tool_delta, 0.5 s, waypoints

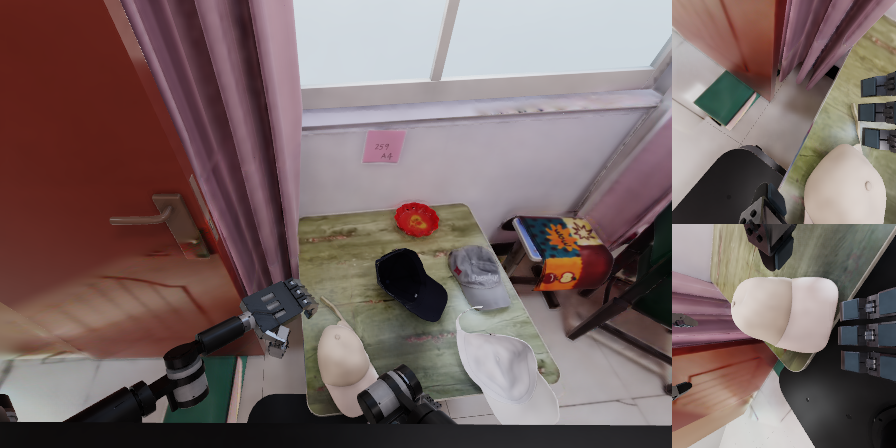R 123 952 214, -59 32 74, 37 -71 60, 88, tips -112 -50 140, -140 -149 136, -115 -170 136, -90 -189 128. L -151 870 353, -32 94 -15, 14 20 97, 114, tips -111 41 144, -162 176 127, -136 197 129, -110 216 121. Base. Camera 1077, 0 75 66, 100 0 0

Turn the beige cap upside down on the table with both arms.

R507483514488505498514t500504502i490488497m490487497r491488497 L476516501519491498500t500500500i500500500r500500500
